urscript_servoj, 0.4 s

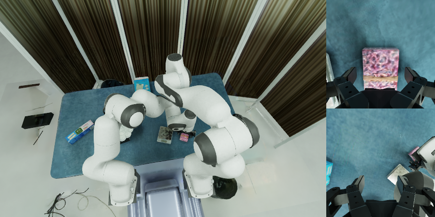R joints 5 -14 10 -134 3 119 33, 445 -116 305, 0 0 -100, -90 -44 0, 59. L joints -16 34 -38 -128 42 149 -112, 273 -200 18, -1 0 -100, -35 -94 0, 85. Camera -179 -17 1233, 50 -3 -87, -8 -100 -1
servoj([0.0957, -0.2502, 0.1799, -2.3318, 0.0552, 2.0846, 0.5818]) # right
rq_move(79) # right
servoj([-0.2862, 0.6004, -0.6702, -2.2353, 0.7369, 2.6013, -1.9587]) # left
rq_move(0) # left

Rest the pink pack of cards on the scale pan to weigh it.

servoj([-0.2841, 0.5889, -0.6733, -2.2427, 0.7364, 2.5986, -1.9585]) # left
rq_move(120) # left
